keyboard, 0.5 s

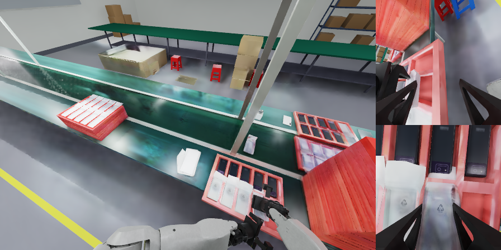R 411 838 183, 14 90 40, 94 1 -33, 60. L 366 840 62, 82 55 11, -33 63 -70, 88. Base. Camera 884, 0 72 69, 100 0 0

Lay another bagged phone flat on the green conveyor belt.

R> r1 x41 L> s1
